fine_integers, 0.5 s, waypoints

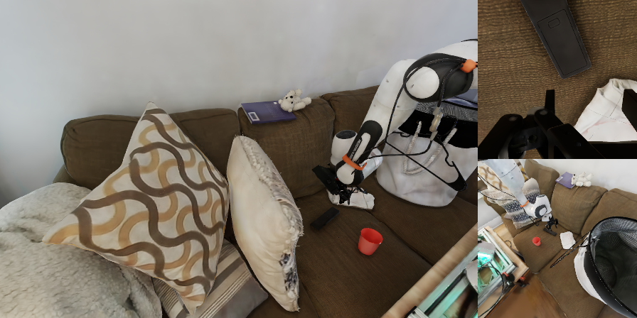R 530 -133 106, -4 -24 -97, 97 -26 2, 62. Camera 70 722 855, 69 -46 -56, -52 -85 6
52992,-13276,10557,23534,18056,-2627,6182

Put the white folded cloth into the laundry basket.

55985,-22635,11934,27561,13087,609,6185
